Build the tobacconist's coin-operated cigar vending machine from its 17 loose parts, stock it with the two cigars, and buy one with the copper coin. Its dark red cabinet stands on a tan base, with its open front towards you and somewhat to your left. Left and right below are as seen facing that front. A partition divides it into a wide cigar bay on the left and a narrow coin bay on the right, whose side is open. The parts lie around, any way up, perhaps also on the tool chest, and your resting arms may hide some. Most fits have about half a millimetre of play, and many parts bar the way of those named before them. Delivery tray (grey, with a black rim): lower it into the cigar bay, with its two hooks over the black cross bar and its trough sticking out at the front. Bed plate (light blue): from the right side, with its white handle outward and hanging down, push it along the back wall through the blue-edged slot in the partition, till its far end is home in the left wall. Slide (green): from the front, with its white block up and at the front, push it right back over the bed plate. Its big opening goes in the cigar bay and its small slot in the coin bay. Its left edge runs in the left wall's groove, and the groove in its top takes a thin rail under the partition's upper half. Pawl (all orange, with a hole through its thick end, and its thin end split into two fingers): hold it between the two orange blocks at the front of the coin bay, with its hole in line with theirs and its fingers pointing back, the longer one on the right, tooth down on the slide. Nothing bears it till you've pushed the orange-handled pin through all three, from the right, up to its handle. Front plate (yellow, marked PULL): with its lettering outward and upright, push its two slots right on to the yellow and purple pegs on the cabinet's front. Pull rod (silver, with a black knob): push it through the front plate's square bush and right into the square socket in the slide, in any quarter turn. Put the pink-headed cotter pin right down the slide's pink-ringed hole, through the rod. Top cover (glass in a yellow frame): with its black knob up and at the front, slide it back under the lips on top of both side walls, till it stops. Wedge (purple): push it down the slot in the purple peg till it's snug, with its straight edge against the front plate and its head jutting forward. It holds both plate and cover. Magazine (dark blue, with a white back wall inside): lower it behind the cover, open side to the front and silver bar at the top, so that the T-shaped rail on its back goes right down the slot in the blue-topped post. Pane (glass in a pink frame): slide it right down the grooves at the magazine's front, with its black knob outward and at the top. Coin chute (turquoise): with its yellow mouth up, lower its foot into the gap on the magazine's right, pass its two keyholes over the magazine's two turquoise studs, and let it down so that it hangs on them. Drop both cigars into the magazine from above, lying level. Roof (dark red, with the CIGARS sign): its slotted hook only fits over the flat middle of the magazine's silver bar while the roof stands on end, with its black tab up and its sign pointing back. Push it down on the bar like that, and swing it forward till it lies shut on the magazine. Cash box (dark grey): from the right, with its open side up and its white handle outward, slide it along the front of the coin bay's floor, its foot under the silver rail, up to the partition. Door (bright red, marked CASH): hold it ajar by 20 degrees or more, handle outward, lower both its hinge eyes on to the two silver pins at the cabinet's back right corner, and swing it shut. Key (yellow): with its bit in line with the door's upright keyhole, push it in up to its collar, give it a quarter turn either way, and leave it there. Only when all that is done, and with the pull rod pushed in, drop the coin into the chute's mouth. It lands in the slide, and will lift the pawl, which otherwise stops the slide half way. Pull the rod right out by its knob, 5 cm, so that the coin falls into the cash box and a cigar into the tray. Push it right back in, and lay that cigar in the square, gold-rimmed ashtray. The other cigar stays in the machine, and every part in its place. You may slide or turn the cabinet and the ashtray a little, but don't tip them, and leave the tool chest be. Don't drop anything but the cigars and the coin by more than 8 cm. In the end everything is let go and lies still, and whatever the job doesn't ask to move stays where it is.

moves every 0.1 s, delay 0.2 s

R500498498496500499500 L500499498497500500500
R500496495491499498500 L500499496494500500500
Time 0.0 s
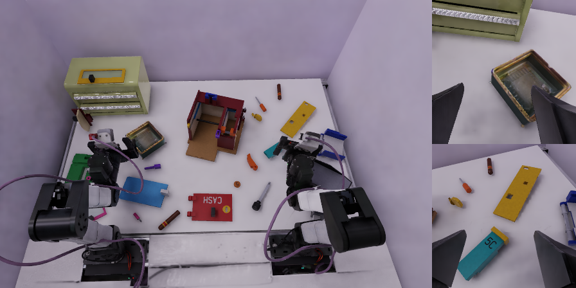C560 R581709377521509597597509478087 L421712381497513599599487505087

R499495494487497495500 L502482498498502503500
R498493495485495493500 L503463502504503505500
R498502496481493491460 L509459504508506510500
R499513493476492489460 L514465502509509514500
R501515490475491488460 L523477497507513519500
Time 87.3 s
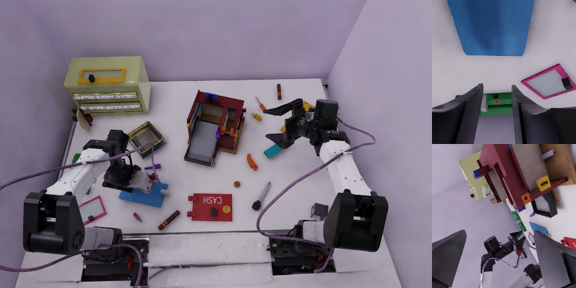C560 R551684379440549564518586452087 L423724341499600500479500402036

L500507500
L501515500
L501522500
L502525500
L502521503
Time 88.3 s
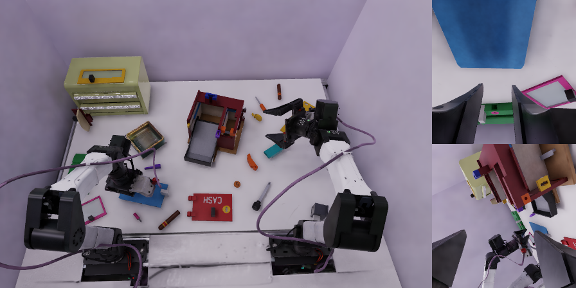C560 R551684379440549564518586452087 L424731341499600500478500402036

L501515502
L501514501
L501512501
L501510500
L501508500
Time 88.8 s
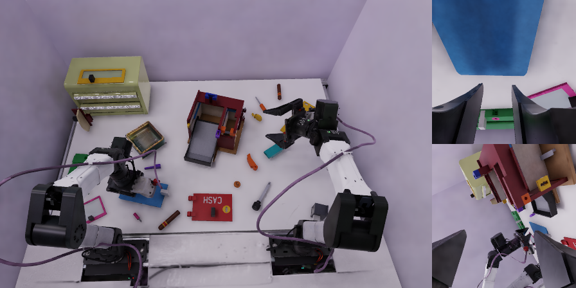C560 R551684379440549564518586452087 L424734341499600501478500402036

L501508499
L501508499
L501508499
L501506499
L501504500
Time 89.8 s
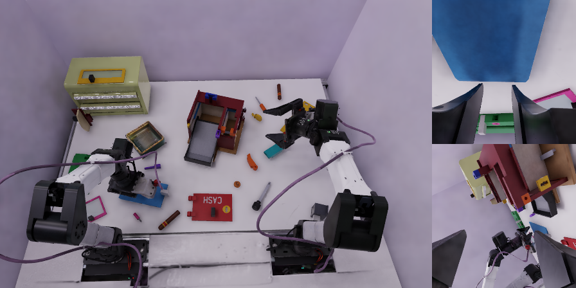C560 R551684379440549564518586452087 L424736341499600500478500402036

L500500499499499500463
L500500499499499500475
hold
hold
hold
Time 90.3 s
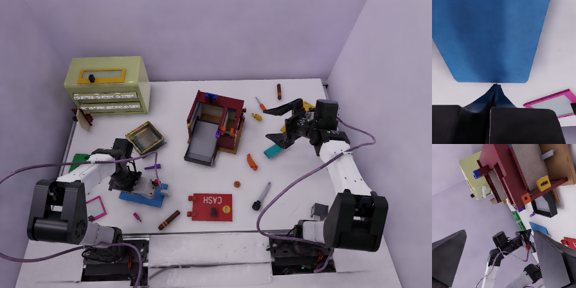C560 R551684379440549564518586452087 L424737341499600500478499402000

hold
hold
hold
hold
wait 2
L500498501
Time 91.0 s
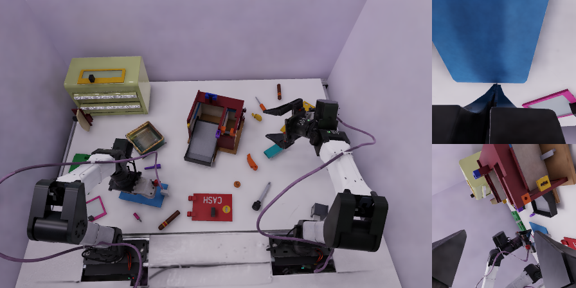C560 R551684379440549564518586452087 L424737341499600499479499402000

L500499502
L500499502
hold
hold
hold
hold
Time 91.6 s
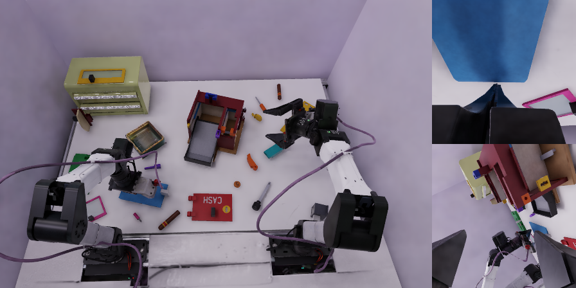C560 R551684379440549564518586452087 L424736341499600499479499402000

L500500500501500500537
L500500500501500500537
L500500500501500500532
hold
hold
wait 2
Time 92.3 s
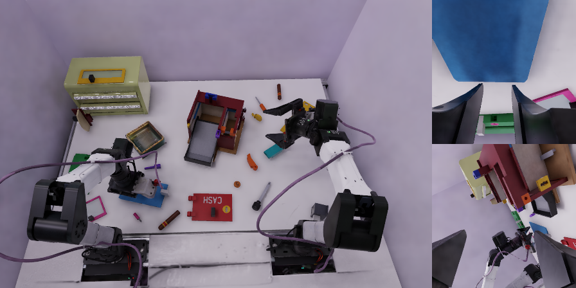C560 R551684379440549564518586452087 L424736341499600499479499402036

L500488500
L499475500
L499464499
L499457499
L499470495497500500500
L499485491495500500500
L499496489494500500500
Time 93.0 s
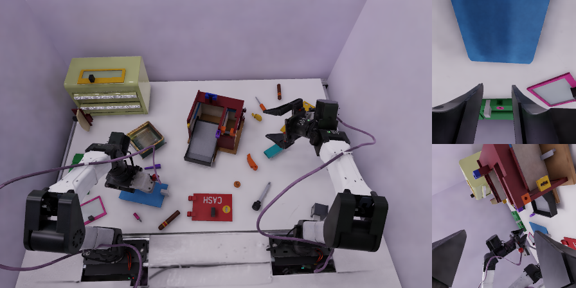C560 R551684379440549564518586452087 L424725344500600505479505402036

L500499492495500500500
L500499495497500500500
L500499497
hold
hold
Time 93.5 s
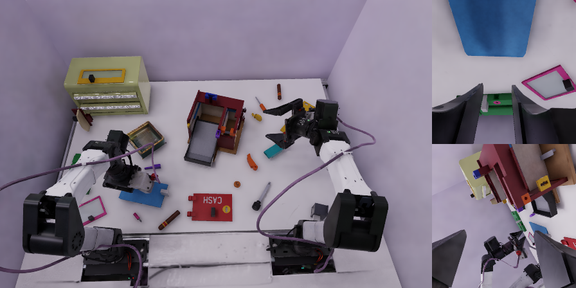C560 R551684379440549564518586452087 L424724341500600501479501402036

hold
hold
hold
hold
L500508500
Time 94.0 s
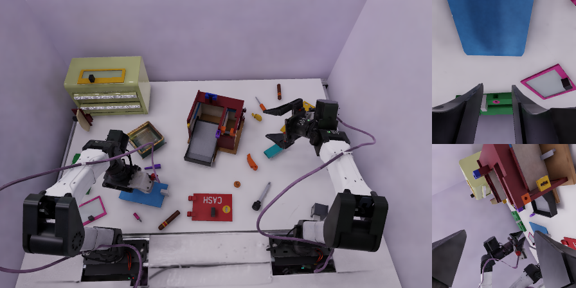C560 R551684379440549564518586452087 L424724341500600500479500402036

L501516501
L501522501
L501525500
L500522500
L500518502
L500515503
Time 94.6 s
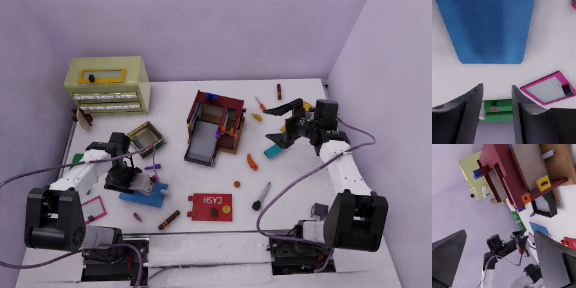C560 R551684379440549564518586452087 L424729340500600498479498402036

L501515502
L501515501
L500514500
L500513500
L500512500
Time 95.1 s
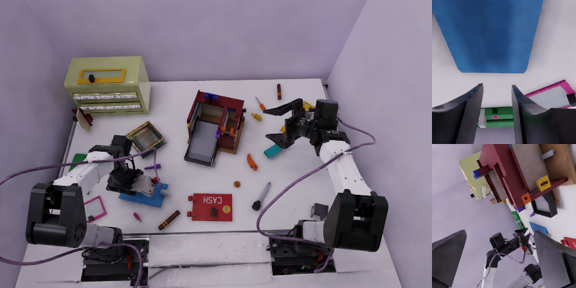C560 R551684379440549564518586452087 L424733341500600499479499402036

L500510499
L500508499
L500506498
L500506498
L500506497
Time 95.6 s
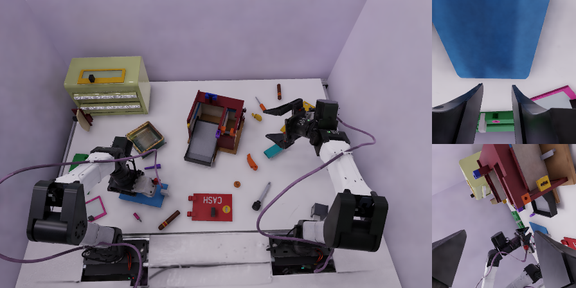C560 R551684379440549564518586452087 L424735342500600500479500402036

L500506497
L500504498
hold
hold
hold
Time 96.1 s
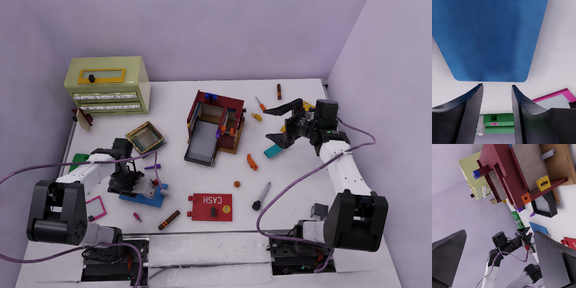C560 R551684379440549564518586452087 L424736341500600500479500402036

L500501499499500501463
L500501499499500501463
L499500499499500501474
hold
hold
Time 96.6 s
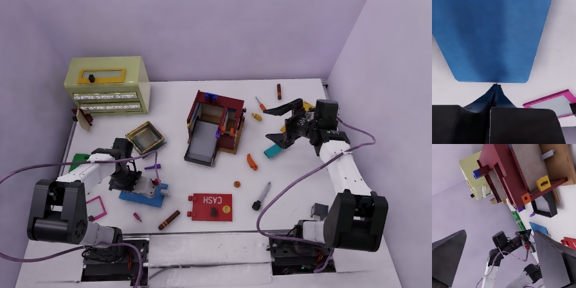C560 R551684379440549564518586452087 L424737341500600499480499402000

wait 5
L500499500500501500537
L500499500500501500537
L500499500500501500532
hold
hold
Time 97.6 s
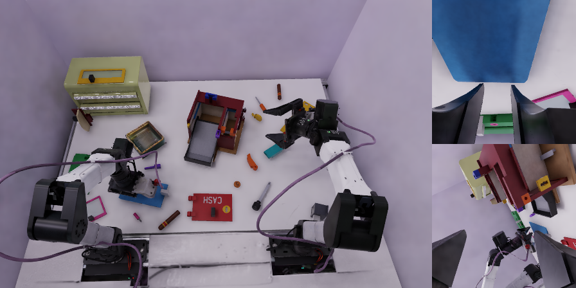C560 R551684379440549564518586452087 L424737341499600499480499402035

hold
hold
L500487501
L500475501
L500463502
L500457501
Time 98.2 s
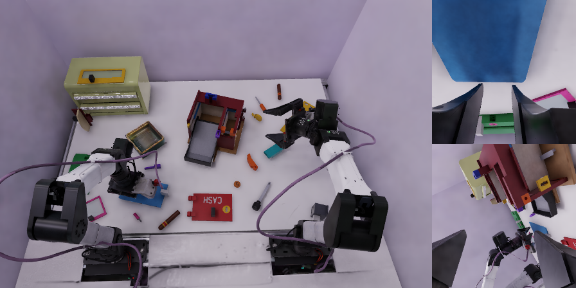C560 R551684379440549564518586452087 L424735341499600498480498402036

L500470497
L500485493
L500497492497501500500
L500500495
hold
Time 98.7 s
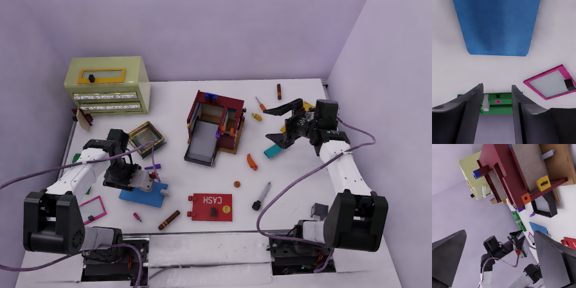C560 R551684379440549564518586452087 L424724342499600500480500402036

hold
hold
hold
L501507500
L501515500
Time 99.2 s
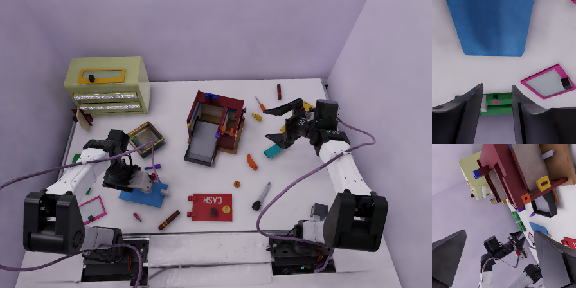C560 R551684379440549564518586452087 L424724341499600499479499402036

L501522500
L501524501
L501521504
L501519505
L501517505
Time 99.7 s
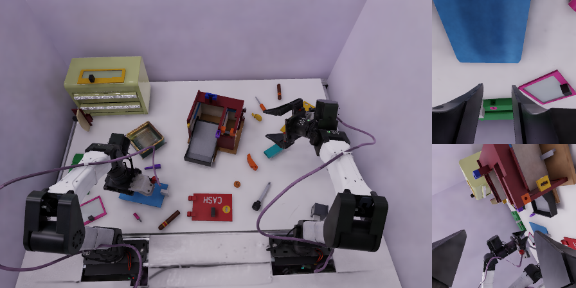C560 R551684379440549564518586452087 L423729340499600499479499402036

L501517504
L501517504
L501516503
L501514503
L501513502
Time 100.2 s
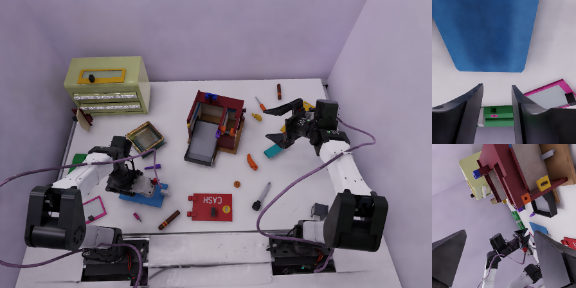C560 R551684379440549564518586452087 L424733341499600500479499402036

L500511502
L500510501
L500508501
L500508500
L500507499
